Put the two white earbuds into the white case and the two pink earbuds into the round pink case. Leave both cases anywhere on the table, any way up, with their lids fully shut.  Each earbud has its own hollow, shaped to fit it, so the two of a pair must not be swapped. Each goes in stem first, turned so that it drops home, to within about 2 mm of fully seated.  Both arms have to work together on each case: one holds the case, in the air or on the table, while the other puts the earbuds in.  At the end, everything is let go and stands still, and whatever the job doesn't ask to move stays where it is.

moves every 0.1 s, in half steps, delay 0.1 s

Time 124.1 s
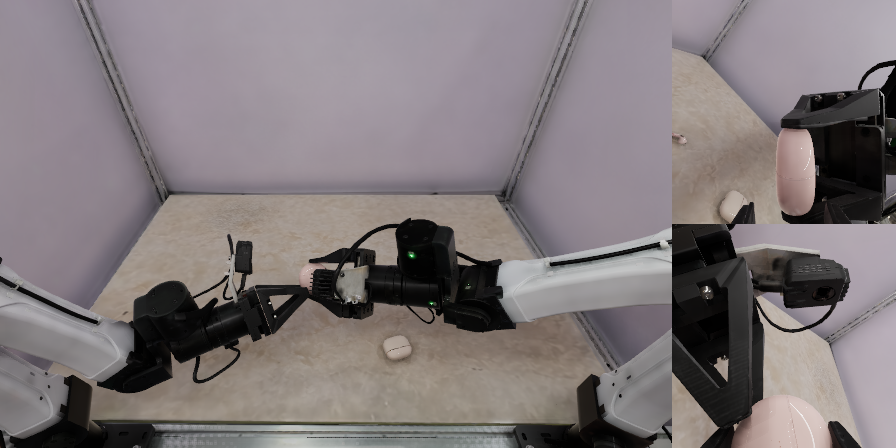C540 R488605343408524530506432573049 L486608340591493542526433431037

L518486508
L513486505
L507486503
L504488502
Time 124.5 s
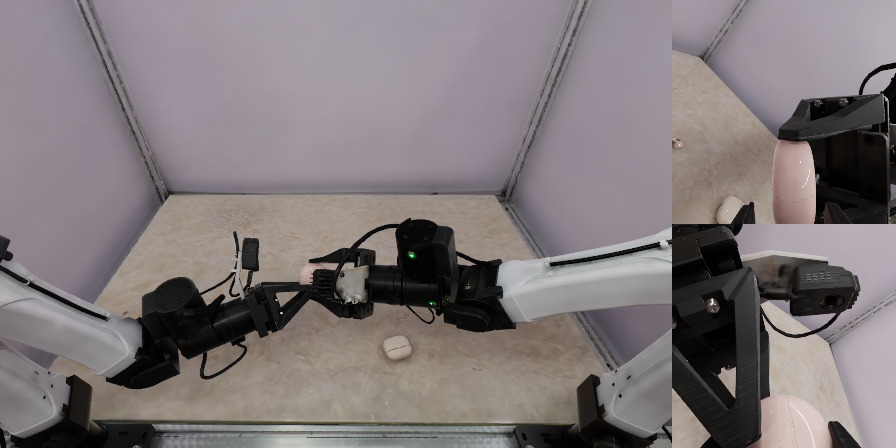C540 R488605343408524530506432573049 L488607341591492541526433431037

L504490502
L504488502
L504488502
L504490502
L503492503
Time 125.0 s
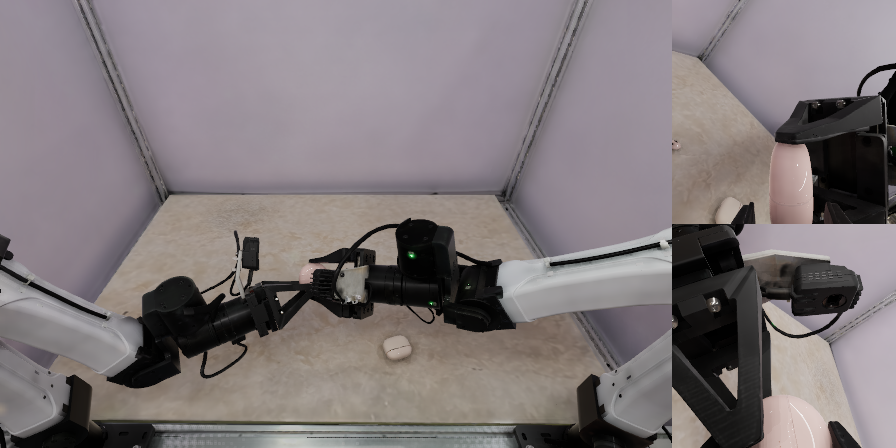C540 R488605343408524530506432573049 L488607341591492541525433430037

L502496501
hold
hold
hold
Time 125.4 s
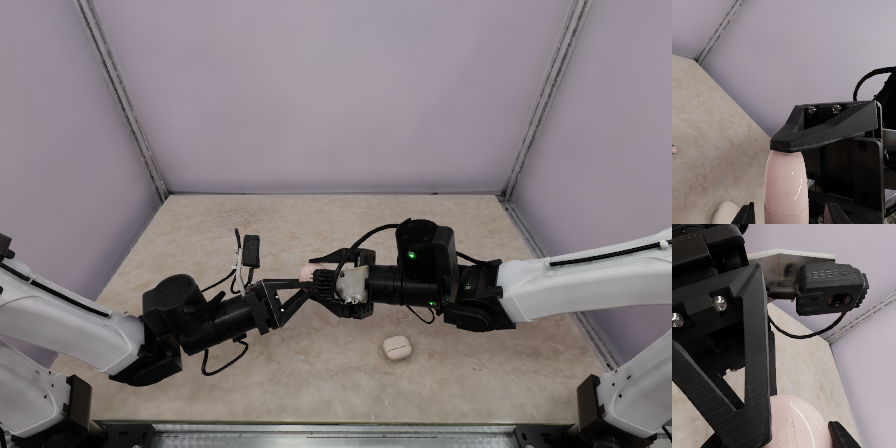C540 R488605343408524530506432573049 L489606341591490540524433429037

L501500503498500499494
L501502503497500497494
L501502503497500497488
L501502503496500498488
L499498502498500499488
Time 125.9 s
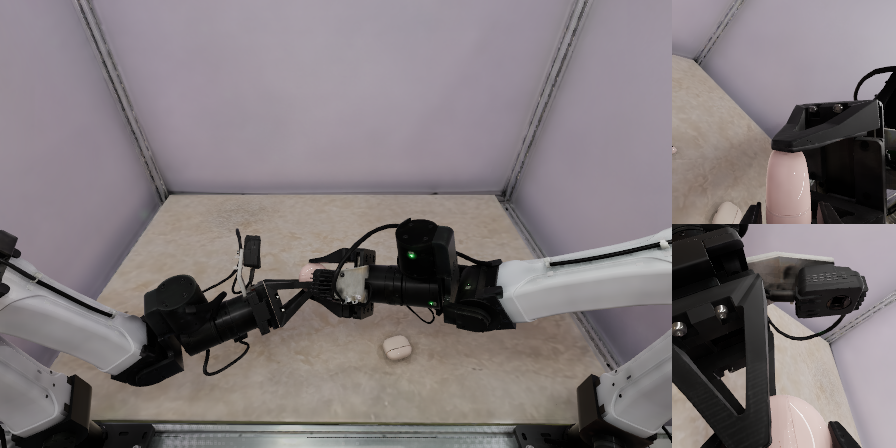C540 R488605343408524530506432573049 L489606342591490540524433429026

L499498502496500498488
L500498500498500499489
L500498500498500499489
L500498500500500500494
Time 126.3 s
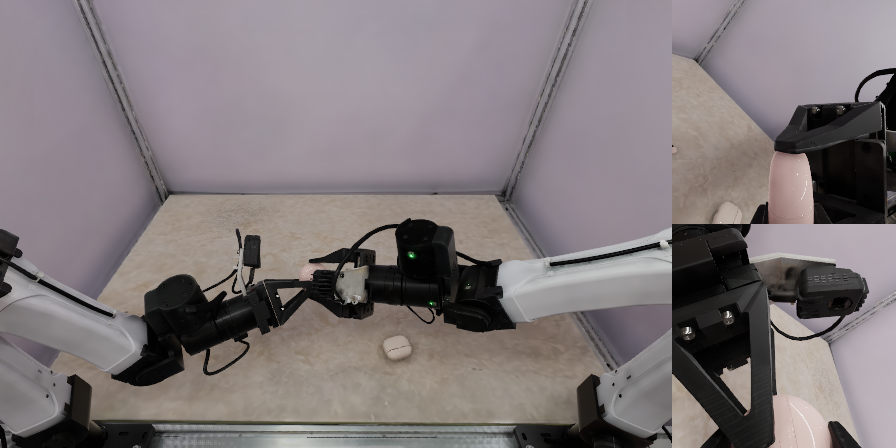C540 R488606343408524530506432573049 L489606342591490540524433430020

R500500500497500501516 L500498500500500500494
R500500500497500501516 L500498500500500500494
R500500500497500501513 L500498500500500500504
hold
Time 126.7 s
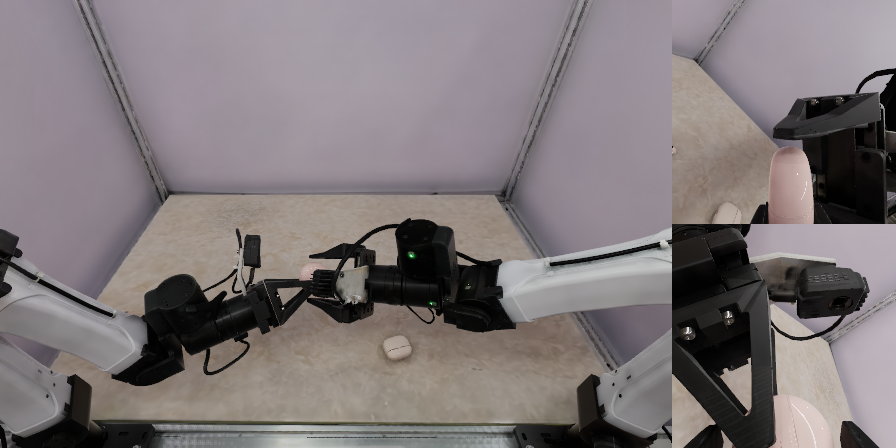C540 R488606343408524530506432573064 L489606342591490540523433430020

hold
hold
R512498497
R525494493
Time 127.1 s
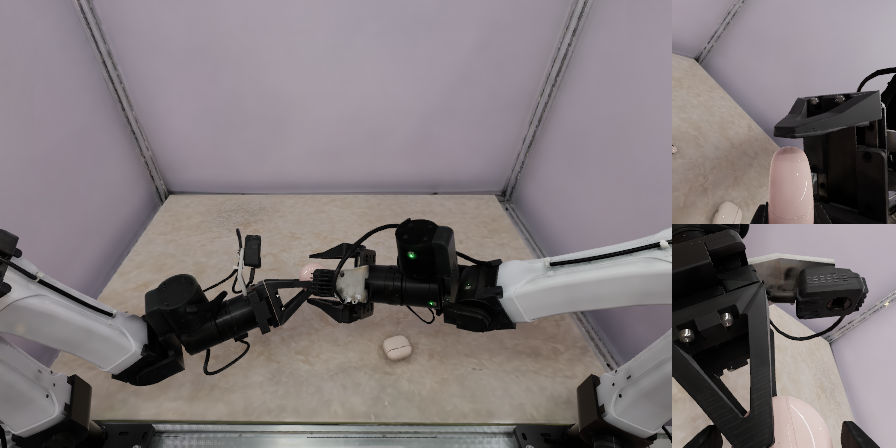C540 R488606343408524530506433574064 L489606342591490540524433430020

R546490485
R566486478
R579494477 L503502499508504501500
R579500481494498493500 L504502500516506503500
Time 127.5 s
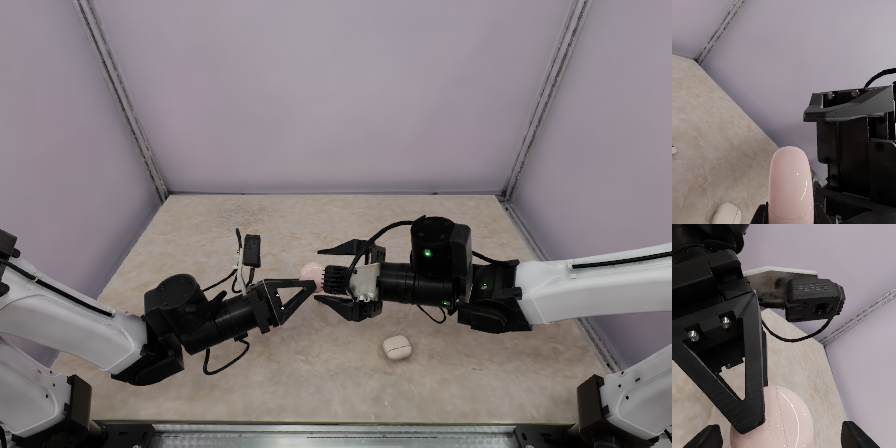C540 R493601341407520531509432573064 L489606342591490540523433430020

R566514487486496492500 L508504501528512505500
R553524488478494491500 L510506502541514506500
R535536489469492491500 L515508500549518508500
R523540486462492493500 L515504495555522508500
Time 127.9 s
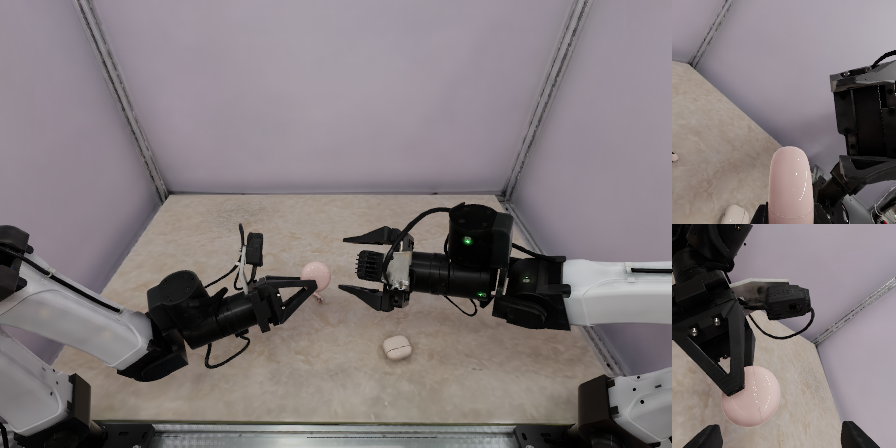C540 R502595341407518531511434574064 L490607343593489535522440423020

R516538487459492494500 L517498492560524506500
R514530487458492497500 L515494491560524506500
R514518488459492500500 L515498489562524507500
R513508490460492503500 L514504487561524509500
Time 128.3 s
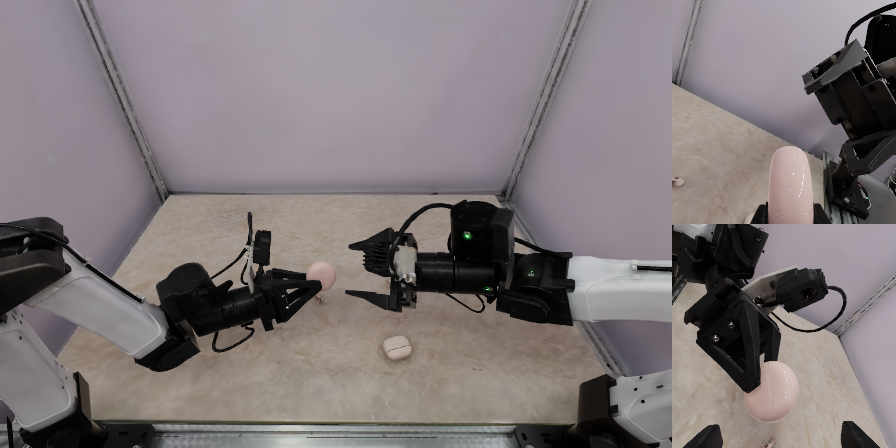C540 R504599341406524525509448585064 L492607344596486523516461409020

R511500489459492504500 L514508488561524509500
R509492489461492505500 L515512489559524510500
R507490488460492507500 L515516491559524510500
R507492488461492505500 L515518491558524512500
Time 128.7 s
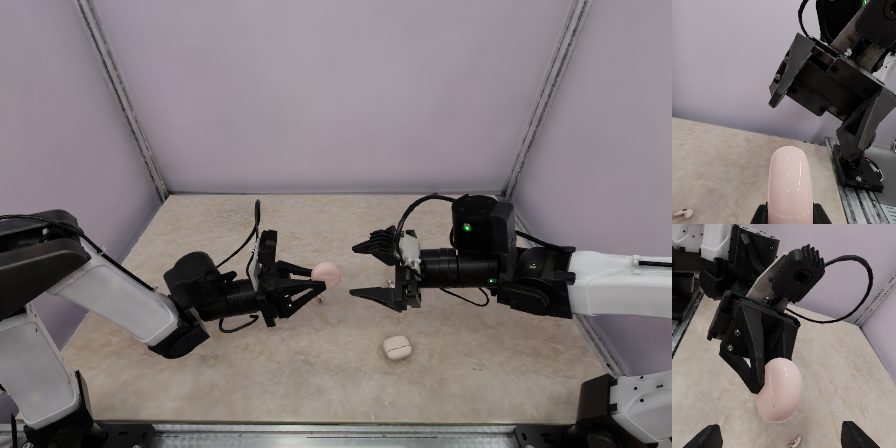C540 R505599341405526520509464593064 L494606344598485509507487401020

R502502490464492504500 L512524492551522513500
R496508494468492504500 L509532493542518513500
R494510493476492501500 L508536492528514512500
R491516496483494499500 L507538494517508511500
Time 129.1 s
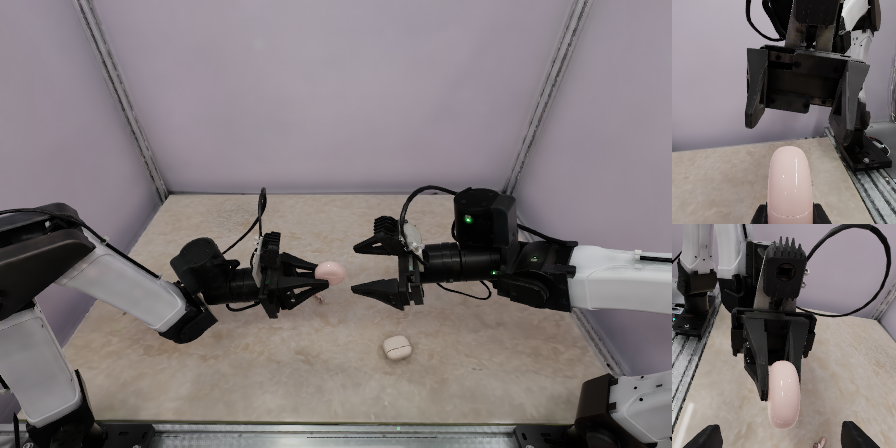C540 R506598341404526514509479597064 L495604343599486496497512401020

R488512497491496501500 L505536498509504510500
R487510499495496502500 L504532502505502509500
R485510500 L505530504503500508500
R487506499 L504528506501500507500
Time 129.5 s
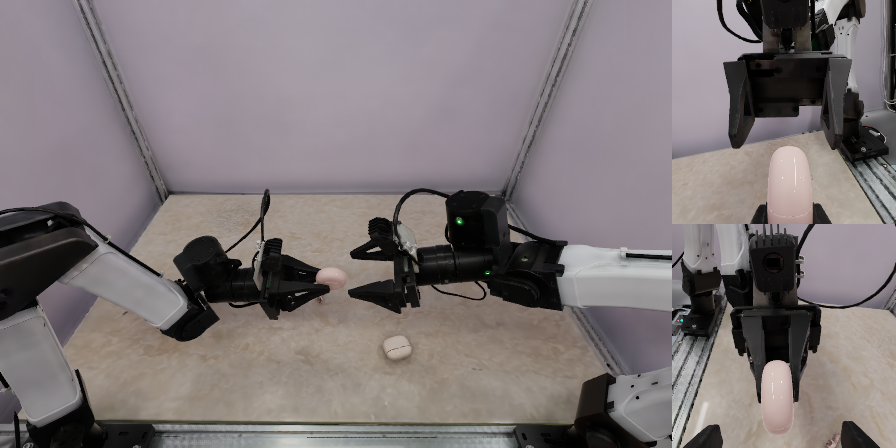C540 R504601341405527512508485599064 L495606342599488492494518402020

R492502499 L502526505500500506500
R495498496 L500516504
R496498494 L499506502
R498500495
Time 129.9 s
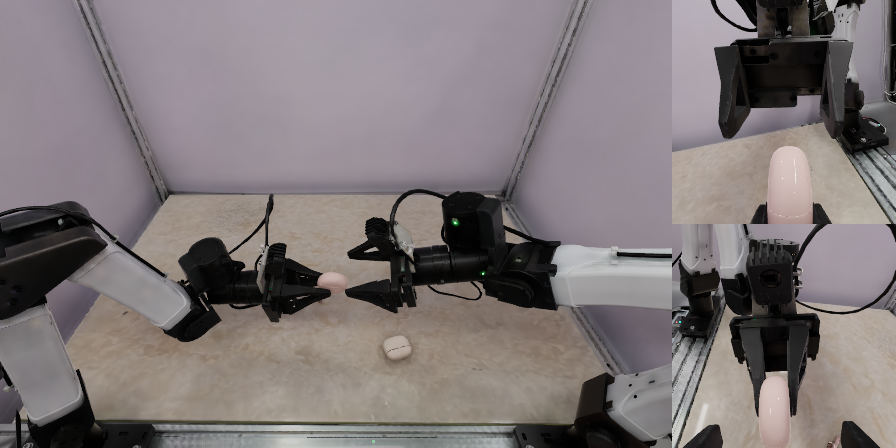C540 R504601342404527512508485599064 L496609343599491492493518402020

R498500495
R498502495
R498502495
R499504497
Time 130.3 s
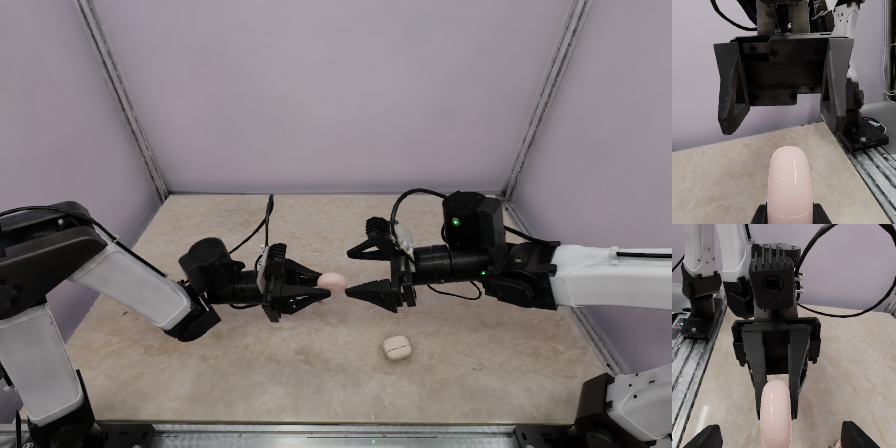C540 R503601341404526511508485599064 L496609343599491491493518402020

R499504497
R501504498
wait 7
R496508498500500500494
R494512500500500500494
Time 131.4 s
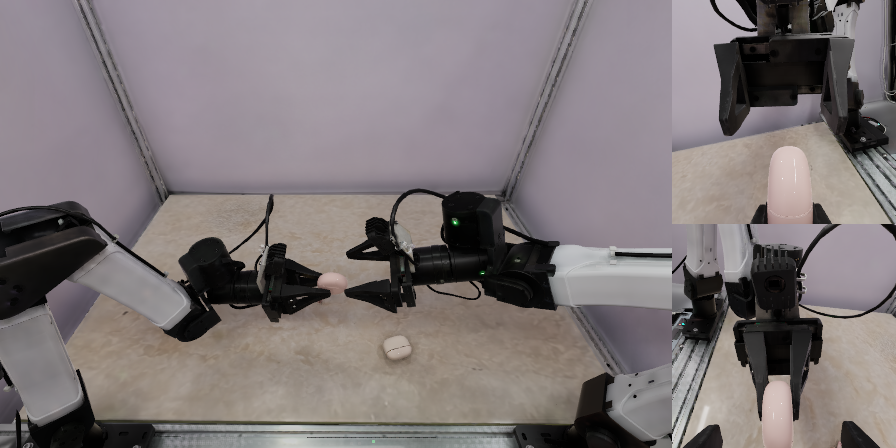C540 R503601341404525511507485599064 L496609343599491491493518402020

R489516500500500500488
R487522501501500498488
R486524503501500498488
R490518502500500500488
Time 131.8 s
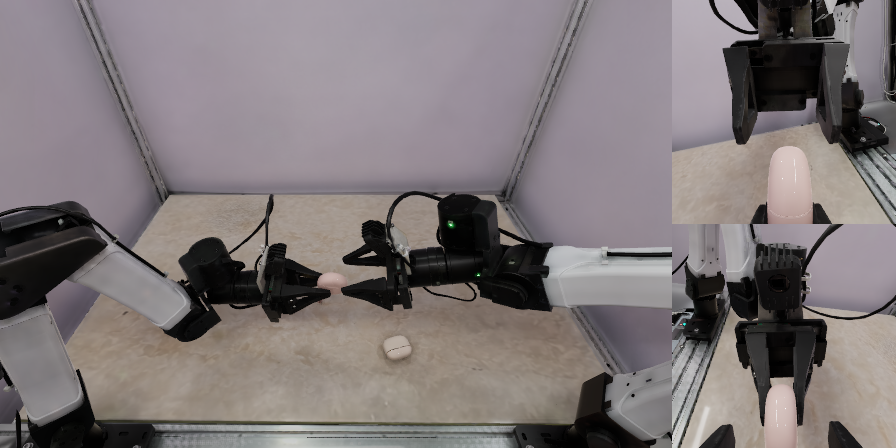C540 R502602341404525509506485599048 L496609343599491491493518402020

R490514504502502501488
R488512503502502501491
R490508504
R493508506
